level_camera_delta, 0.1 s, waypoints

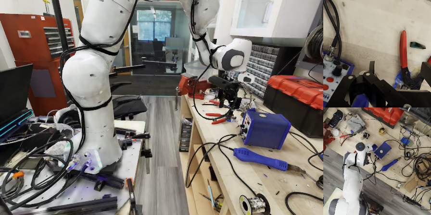R 346 368 733, -1 100 1, -28 -1 96, 76. Camera 465, 1 44 90, 100 -3 0

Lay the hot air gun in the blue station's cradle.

R463453422499527499513
